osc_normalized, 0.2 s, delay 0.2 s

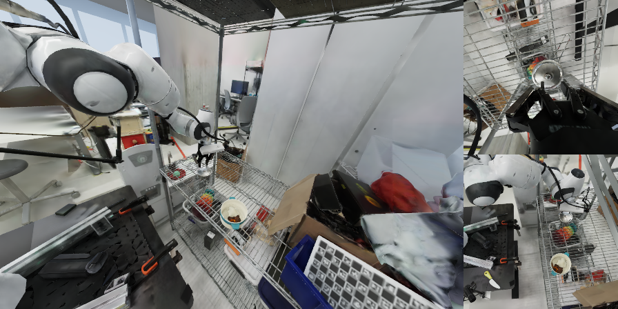R 696 195 82, -1 4 -100, -99 14 2, 46. Camera 302 -380 576, 65 57 -50, 70 -70 11

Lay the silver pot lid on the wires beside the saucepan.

[0.001, -0.001, -0.002, -0.002, 0.000, 0.004, -0.06]
